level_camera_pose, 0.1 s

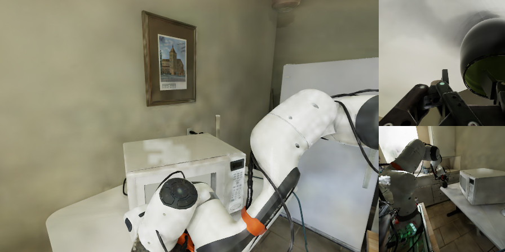R -150 503 378, -38 90 23, -5 23 -97, 47. Camera 624, 0 23 97, 100 1 0
R462626344462590523495523403047

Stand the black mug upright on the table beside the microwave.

R478609344464590523496523403053
